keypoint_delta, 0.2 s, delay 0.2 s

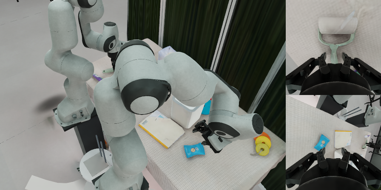R 266 939 591, -39 84 38, -60 -54 59, 60. L -178 1064 1202, 1 100 0, 14 0 -99, 59. Camera 1092, 0 74 67, 100 -1 0

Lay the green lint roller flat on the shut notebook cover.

R503494493497497504503502498 L500505502494499538505499459
